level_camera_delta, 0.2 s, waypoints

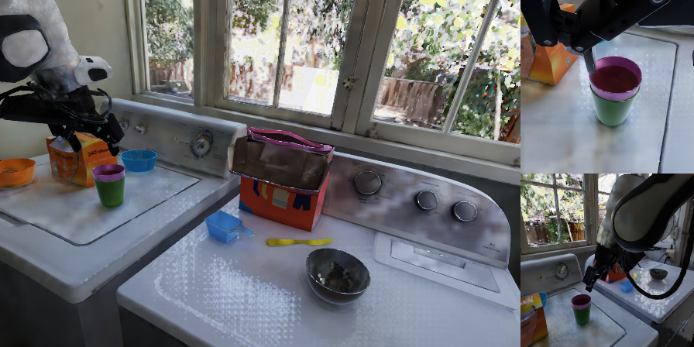R -356 245 612, 7 93 37, 99 -3 -11, 85. Camera 424, 4 39 92, 100 -10 0

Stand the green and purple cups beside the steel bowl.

R497512524501502503501
